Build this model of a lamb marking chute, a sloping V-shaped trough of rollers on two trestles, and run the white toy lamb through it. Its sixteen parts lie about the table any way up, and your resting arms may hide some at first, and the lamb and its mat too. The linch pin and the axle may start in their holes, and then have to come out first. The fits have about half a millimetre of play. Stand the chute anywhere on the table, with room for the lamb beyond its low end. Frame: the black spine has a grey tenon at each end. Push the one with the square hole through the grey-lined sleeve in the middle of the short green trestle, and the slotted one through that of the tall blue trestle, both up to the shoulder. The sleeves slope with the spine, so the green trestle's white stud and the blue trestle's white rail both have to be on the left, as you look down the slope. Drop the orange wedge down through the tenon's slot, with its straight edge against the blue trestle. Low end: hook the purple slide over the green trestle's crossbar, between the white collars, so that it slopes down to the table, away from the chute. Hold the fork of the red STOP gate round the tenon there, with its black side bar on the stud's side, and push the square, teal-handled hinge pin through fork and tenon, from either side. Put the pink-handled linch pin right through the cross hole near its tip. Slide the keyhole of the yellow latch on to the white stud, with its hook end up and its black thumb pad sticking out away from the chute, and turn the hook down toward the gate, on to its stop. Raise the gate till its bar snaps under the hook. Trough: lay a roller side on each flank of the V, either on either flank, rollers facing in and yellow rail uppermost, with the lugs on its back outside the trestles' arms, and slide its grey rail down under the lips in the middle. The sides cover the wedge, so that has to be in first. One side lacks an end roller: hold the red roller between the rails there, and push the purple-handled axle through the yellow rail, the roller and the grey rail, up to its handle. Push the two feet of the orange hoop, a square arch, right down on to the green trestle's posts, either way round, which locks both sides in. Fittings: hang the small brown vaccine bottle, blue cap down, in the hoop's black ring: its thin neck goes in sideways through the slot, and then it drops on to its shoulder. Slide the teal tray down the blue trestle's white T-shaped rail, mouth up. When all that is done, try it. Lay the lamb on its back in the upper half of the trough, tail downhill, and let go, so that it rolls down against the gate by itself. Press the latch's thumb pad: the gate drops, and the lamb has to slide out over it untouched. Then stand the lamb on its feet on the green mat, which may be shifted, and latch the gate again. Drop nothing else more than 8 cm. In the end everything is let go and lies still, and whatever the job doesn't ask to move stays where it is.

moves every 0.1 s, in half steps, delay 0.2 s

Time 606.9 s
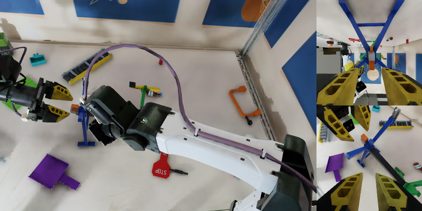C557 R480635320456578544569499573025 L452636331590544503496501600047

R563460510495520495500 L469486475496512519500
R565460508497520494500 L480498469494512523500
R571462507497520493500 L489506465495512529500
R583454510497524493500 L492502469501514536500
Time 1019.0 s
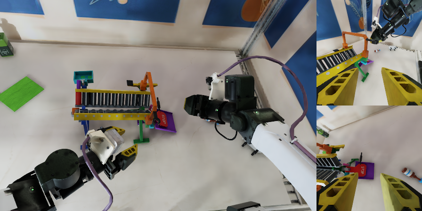C557 R548641343463575555593530521045 L499628307573517566567500426046

R565578469449452426500
R565574467446448429500
R566572463442446432500
R565568459437444437500
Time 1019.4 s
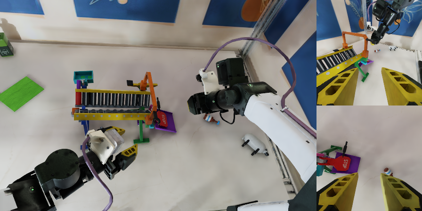C557 R554646347482590540591500540045 L499628307573517566567500426046

R567566457434442442500
R565562457431442446500
R565560457429444450500
R563556455431450458500
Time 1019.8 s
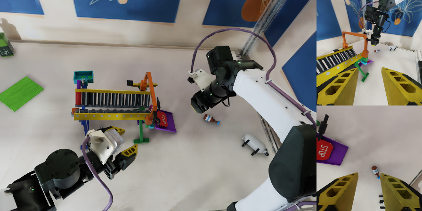C557 R561651352501598522574485565045 L499628307573517566567500426046

R558554454434456464500
R552550451439464471500
R546548454444472476500
R540552452451482481500
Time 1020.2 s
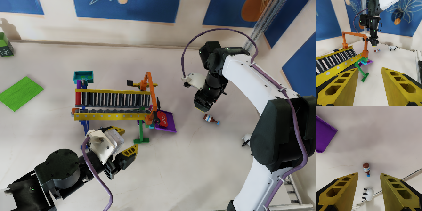C557 R566656356515599507554486583045 L499628307573517566567500426046

R535554450457490486500
R530548445459496490500
R526538444464500491500
R522530445466504492500
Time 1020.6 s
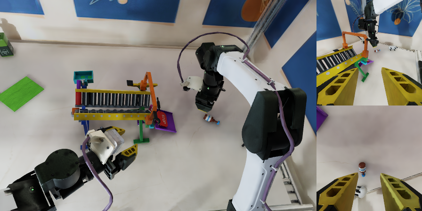C557 R568660357520598502545489589045 L499628307573517566567500426046

R522526445468504494500
R520526445468504494500
R520528445468504494500
R518524448470504494500
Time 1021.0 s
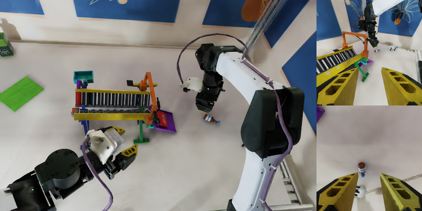C557 R568660357521598501545490589045 L499628307573517566567500426046

R514516455475504495500
R509504464481502498500
R505498473487502498500
R503498483494502499500
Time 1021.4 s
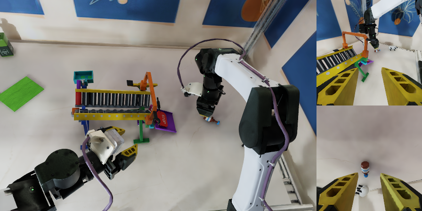C557 R570664352523597490545498589045 L499628307573517566567500426046

R500498492
hold
hold
hold
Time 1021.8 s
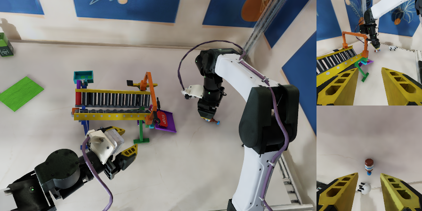C557 R571663350523596487545501589045 L499628307573517566567500426046

hold
R502516502502500502500
R505530503504498501500
R505540503506498501500
R502532512509498502500
R501526518511498502500
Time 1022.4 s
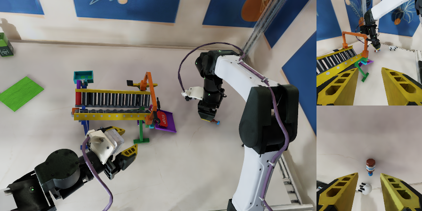C557 R572666348524596484546503589045 L499628307573517566567500426046

R501522518511498502500
R502526512508498500500
R502526510506498501500
R502524512506496501500
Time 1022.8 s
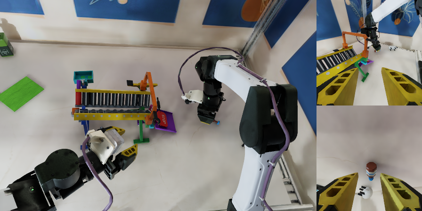C557 R572670348524596485546502589045 L499628307573517566567500426046

R504522511506496501500
R503524507
R504520509
R502514512504496501500
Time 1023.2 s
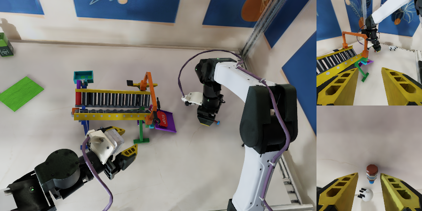C557 R572672347523596485547502588045 L499628307573517566567500426046

R501510514506496501500
R501510514506496501500
R499510515506496501500
R498510513504496501500
R500508510
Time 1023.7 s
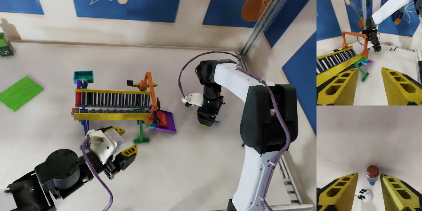C557 R573672348523596486547502588045 L499628307573517566567500426046

R501508506
R500508502
R502506500
R502504498
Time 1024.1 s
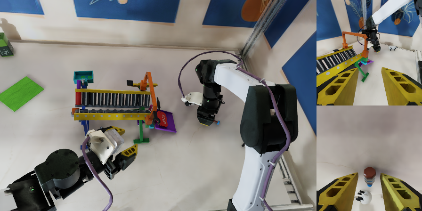C557 R573673349523597488545500589045 L499628307573517566567500426046

hold
hold
R500500498500500500465
R500500498500500500465
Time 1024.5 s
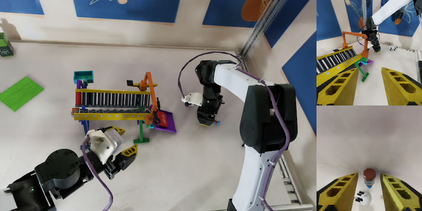C557 R573673349523597488545501589045 L499628307573517566567500426046

R500500498500500500481
R500500500500500500490
R500500498500500500490
R500500498500500500490
